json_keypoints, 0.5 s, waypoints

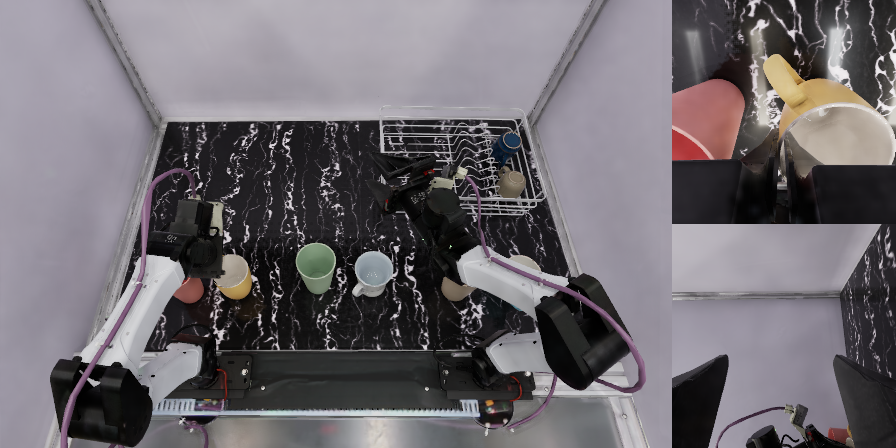R 357 -64 265, 91 41 -1, -1 -1 -100, 88. L 200 290 105, 41 3 -91, 0 -100 -3, 6. Camera -174 12 952, 50 1 -86, 0 -100 -1
{"right": {"points": [248.0, -113.8, 265.7, 357.6, -63.8, 318.3, 356.9, -64.7, 210.7]}, "left": {"points": [150.9, 286.7, 214.3, 200.3, 277.5, 104.6, 200.4, 303.0, 105.4]}}

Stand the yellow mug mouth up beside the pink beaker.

{"left": {"points": [150.0, 286.7, 212.6, 199.8, 278.2, 103.3, 199.5, 298.2, 103.4]}}
